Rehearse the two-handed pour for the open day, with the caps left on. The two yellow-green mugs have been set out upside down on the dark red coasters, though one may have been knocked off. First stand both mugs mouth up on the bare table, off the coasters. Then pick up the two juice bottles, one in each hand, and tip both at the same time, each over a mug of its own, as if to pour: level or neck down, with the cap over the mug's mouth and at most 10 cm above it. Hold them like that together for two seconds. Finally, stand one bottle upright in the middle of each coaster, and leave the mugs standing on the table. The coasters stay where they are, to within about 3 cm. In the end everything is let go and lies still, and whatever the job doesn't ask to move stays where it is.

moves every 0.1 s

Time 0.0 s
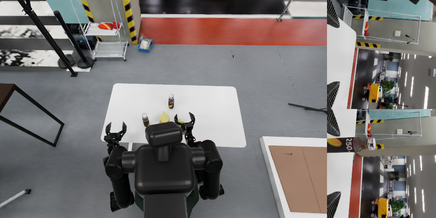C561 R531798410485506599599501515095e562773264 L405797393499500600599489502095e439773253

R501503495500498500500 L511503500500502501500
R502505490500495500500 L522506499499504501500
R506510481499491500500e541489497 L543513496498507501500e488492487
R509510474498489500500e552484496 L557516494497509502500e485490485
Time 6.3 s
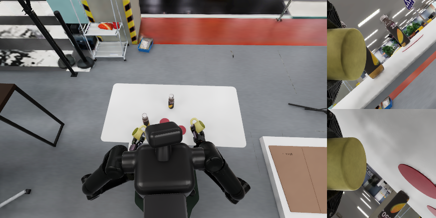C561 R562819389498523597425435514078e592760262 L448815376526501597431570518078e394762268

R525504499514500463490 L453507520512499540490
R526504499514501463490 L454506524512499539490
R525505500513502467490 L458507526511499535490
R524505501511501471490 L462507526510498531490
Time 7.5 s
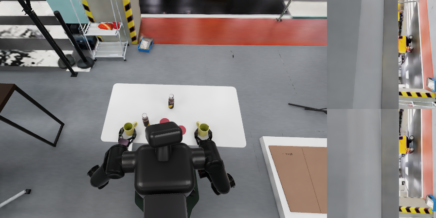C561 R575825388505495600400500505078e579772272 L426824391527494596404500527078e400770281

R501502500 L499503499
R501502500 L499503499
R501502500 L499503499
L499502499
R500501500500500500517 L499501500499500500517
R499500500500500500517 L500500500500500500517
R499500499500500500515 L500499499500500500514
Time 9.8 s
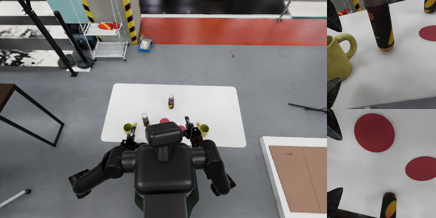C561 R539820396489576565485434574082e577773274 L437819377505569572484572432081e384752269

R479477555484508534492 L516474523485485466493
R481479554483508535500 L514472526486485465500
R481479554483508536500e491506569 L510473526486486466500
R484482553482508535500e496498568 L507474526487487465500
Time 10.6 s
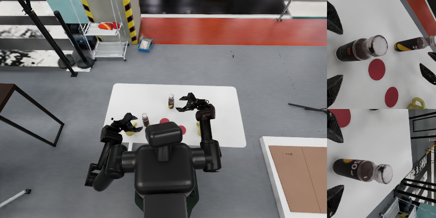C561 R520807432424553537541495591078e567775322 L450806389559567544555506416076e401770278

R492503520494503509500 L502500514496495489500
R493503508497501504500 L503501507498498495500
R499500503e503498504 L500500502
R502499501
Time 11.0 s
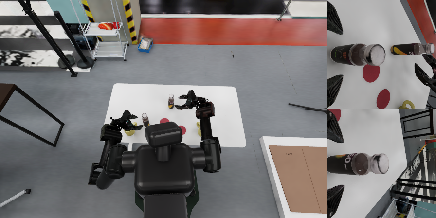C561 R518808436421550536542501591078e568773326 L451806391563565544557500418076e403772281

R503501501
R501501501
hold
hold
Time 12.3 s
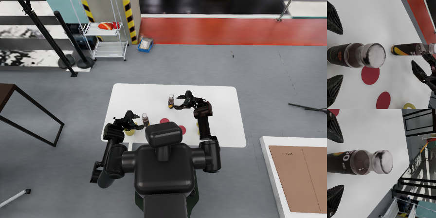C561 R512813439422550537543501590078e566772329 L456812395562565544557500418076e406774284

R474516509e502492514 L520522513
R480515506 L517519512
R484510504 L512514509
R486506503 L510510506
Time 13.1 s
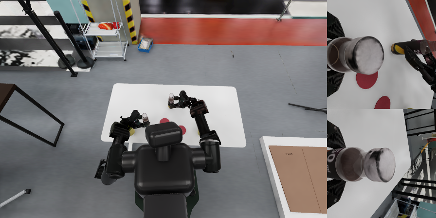C561 R504819442422551536543500590049e567769335 L463819400563564544557500418049e410776288

R498499499500500501460 L499501500500500500460
R498499499500500501460 L499501500500500500460
R499499500500500500460 L500501500500500500460
hold
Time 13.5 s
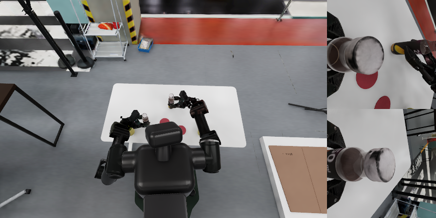C561 R504819442422551536543501590049e567769335 L463819400563564544557500418049e410776288

hold
hold
R501491499502500499490 L499491501501500501490
R504483498503499499490 L498481502502501502490
R521480491514496492490 L493475506513505510490
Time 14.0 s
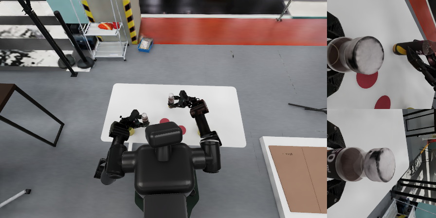C561 R506814441423551538541494591049e571769331 L461815400561565546556506418049e408775288

R537483485524494486490 L488475511522509518490
R549488476531492481490e557499455 L484483507526511525490
R554489471536491478490e562491451 L481485507529513529490
R557491467536490476490 L478486504528513530490
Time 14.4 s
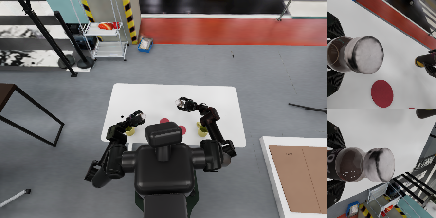C561 R526808432434551554521443579049e591767314 L452807406545562565532556424049e397768282

R555490466535489476490 L475487504528513530490
R558488468535490476490 L472486502528513529490
R559487468535489476490 L466488501529513530490
R559489468534488476490 L460488500529513530490
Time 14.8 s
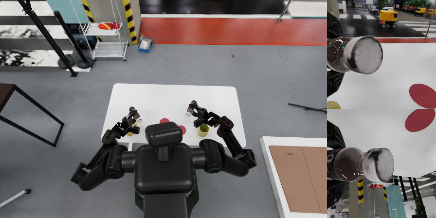C561 R548802419441541570482409538049e610754296 L440800409536544583488590458049e385756277

R560488469533488476490 L458489498529513529490
R556489471529489478490 L457490498527513527490
R552489474527489480490 L459493497524512525490
R539492482520492486490 L469494499517508519490
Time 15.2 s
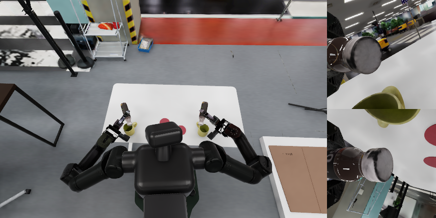C561 R569797408440529574451413494049e618741284 L424796409540522589451587500049e377745275

R530494489513496490490 L480497500511504512490
R515496496507499495490 L492496501506502505490
R506497500 L497498501
R501498501 L501496502
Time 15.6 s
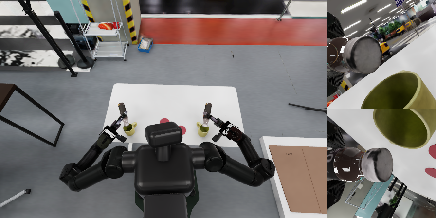C561 R574797405440527575445418486049e618739281 L420796409540519589445583507049e377744275

R501497502 L501496502
R501497502 L501496502
R501497502 L502496501
R501498501 L501496501
R501498501 L501497501
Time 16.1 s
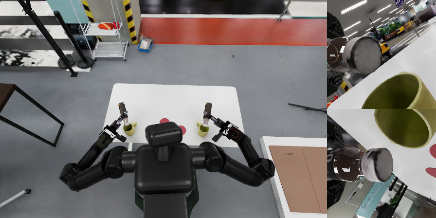C561 R574796405440527575445418486049e618739281 L420795409541519589445583508049e376744276

hold
hold
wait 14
R494502497494501503490 L510502500495499496490
R488504495488502505490 L520504500490497492490
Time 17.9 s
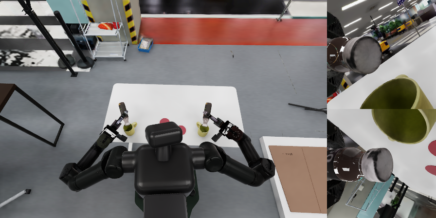C561 R573796405440529575448415492049e619739281 L422796409539522589448585502049e377745276

R477507490479503508490 L540507499482495485490
R469509487472505511490 L553510499476493479490
R463509484469505513490 L565508498474493476490
R461510483467505515490 L567508500473492475490
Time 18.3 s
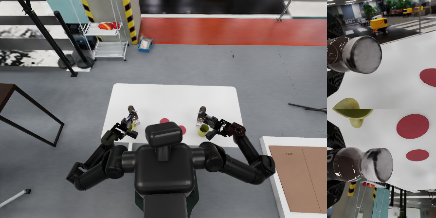C561 R560800400439547564466412533049e620738284 L442802408538544581476589462049e384754278

R460512482466505515490 L569506500472493474490
R461514481465505515490 L569506500471493474490
R459513480465505516490 L568506501471493474490e553545529
R458513480464505516490 L569506501471494473490e558540533
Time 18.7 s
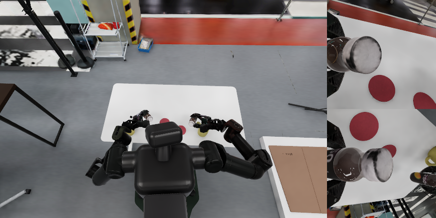C561 R547805394432558545489432572049e620739290 L465807406546562564508569428049e399770286

R458512481464504516490 L566507501471493474490
R459510483465504516490 L563507501470493476490
R464509486469504515490 L559506500473495479490
R467508488473503513490 L551506501476496482490
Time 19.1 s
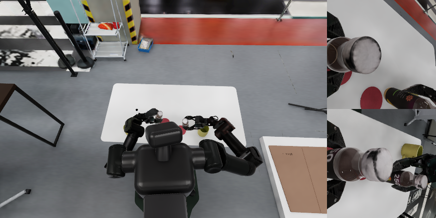C561 R529811386418555518509481598049e614750297 L493811405564567538535519408049e423780301

R476513491480503509490 L537512499482497486490
R482515494486502507490 L528516499487498490490e509499517
R491515496492500504490 L513516499492498495490e494497511
R496511499 L503512500
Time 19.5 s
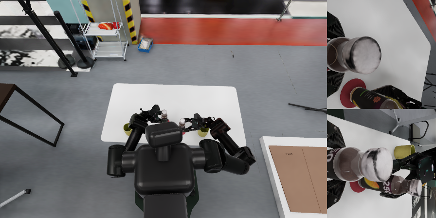C561 R524816384414550511512499599049e608756300 L502816405570564530540500408049e428780307

R498507500 L501509498
R497505499 L502507497
R498503499 L502505496e491498502
R498502498 L502503497e491498502
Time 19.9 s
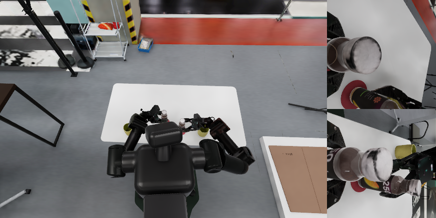C561 R523818384414550511512499599049e608757300 L502817405571564531540500408049e427780307

R499502498 L502503496
R499502498 L502503496
R499502498 L501503496
R499502498 L501503496
R499502498 L501503497
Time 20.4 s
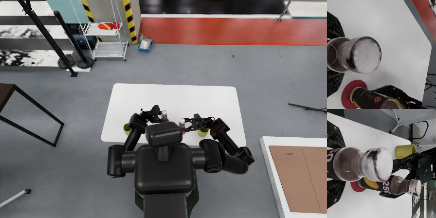C561 R523818384414550511512499599049e608757300 L502817405570564531539500408049e426779308

R499502498 L501502497
R499502498 L501502497
R499501498 L501502497
R499501498 L501502498
R500501499500500500529 L500501499500500500528
R501500500500500500529 L500500501500500500528
R501499500500500500526 L499499501500500500525
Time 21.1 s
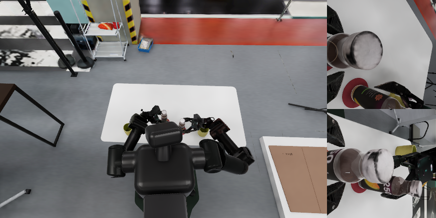C561 R523818384414550511512499599069e608757300 L502818404571564529539499408069e425779308

R501498501500500500513 L498497504501499500511e491497504
R511492500 L490489501e484496502
R521486500 L482480498
R535476500 L472467494
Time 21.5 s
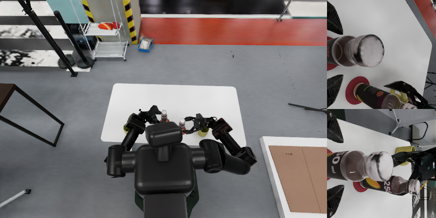C561 R529814383414549510512500599077e611754299 L497814401571565529539499408076e420778307

R543468498 L465460489
R537473500 L469464493
R526481500 L479472496
R512489499 L490485499
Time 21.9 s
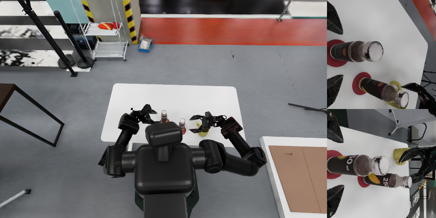C561 R541806381414550511512500599077e617745296 L488803397571564529539499408076e413776305

R505495501 L495492504
R500497501 L498496503
R500497502 L498497504
R500497502 L498496504
R500497502 L498496504
R500498501 L499497503
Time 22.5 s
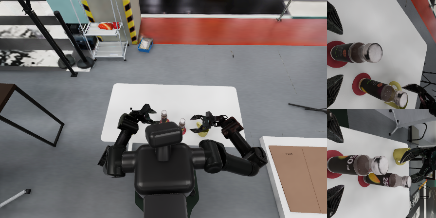C561 R541805381414550511512499599077e618744296 L487802398571564530539499408076e412776304

R501498501 L499498502
L499498502
hold
hold
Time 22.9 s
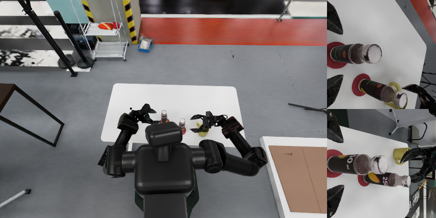C561 R542805382414550511512499599077e618744296 L487802398571564530539500408076e412776305

hold
hold
hold
hold
